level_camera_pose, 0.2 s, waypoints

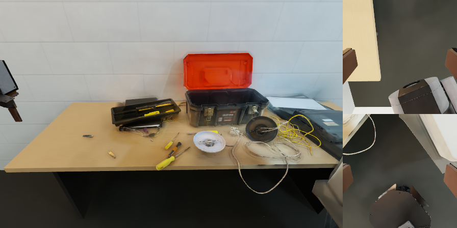R 533 210 209, 0 96 29, 74 20 -64, 74. L -464 270 368, -1 100 0, 0 0 -100, 74. Base. Head 0 32. Camera 549, 0 53 85, 100 0 0
R633552302500596529574520436074 L384568342499600500500500400074 B500500500 E500500

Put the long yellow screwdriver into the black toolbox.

B510498509
